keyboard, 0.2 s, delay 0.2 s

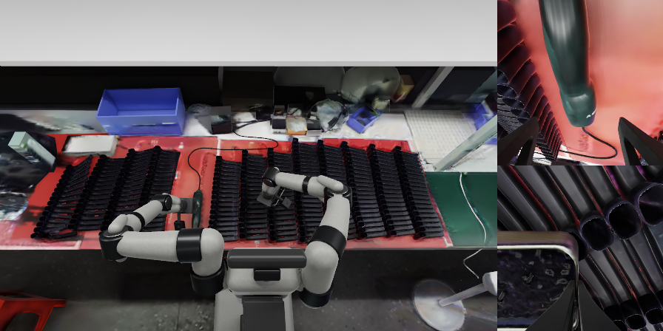R 94 1197 498, 0 100 0, -50 0 -87, 3. L -268 1188 469, 21 93 31, -98 19 9, 67. Camera 1289, 1 86 50, 100 -1 0

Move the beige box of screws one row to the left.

R> a19 w4 e11 x3
